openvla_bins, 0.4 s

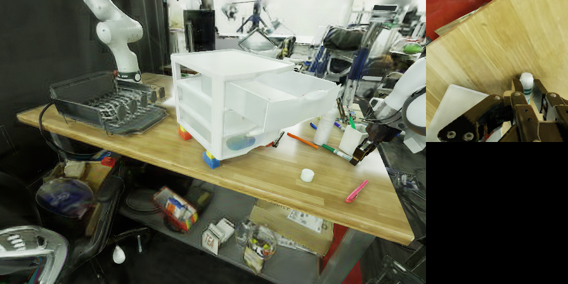R 489 62 704, -11 75 66, -83 30 -48, 14. Camera 438, 2 -84 -54

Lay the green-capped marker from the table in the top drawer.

131 109 111 127 128 127 0
